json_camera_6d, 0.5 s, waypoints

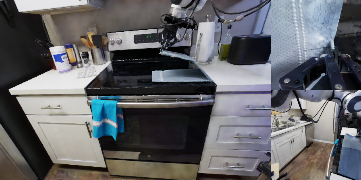R 166 -244 793, -28 83 48, -95 -31 -3, 9. Camera 325, -8 -89 -45
{"arm": {"position": [0.166, -0.244, 0.793], "rotation": [-0.123, 0.462, -0.878, -0.952, -0.306, -0.027], "gripper": 0.009}}

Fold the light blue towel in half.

{"arm": {"position": [0.134, -0.183, 0.840], "rotation": [-0.131, 0.456, -0.880, -0.947, -0.320, -0.025], "gripper": 0.000}}
